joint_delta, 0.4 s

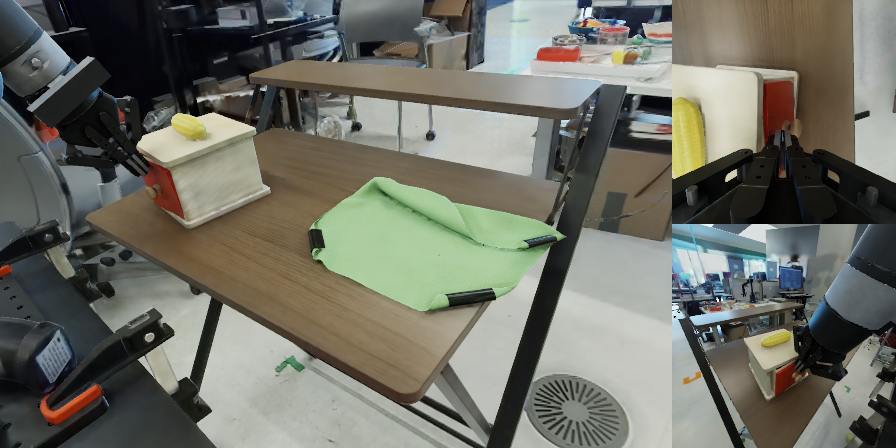R joints -171 -63 133 -185 -94 99, 495 201 99, 42 0 -91, -91 0 -42, 1. Camera 303 -462 340, 55 66 -52, 72 -68 -11

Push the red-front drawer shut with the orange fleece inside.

R505450526526498505540
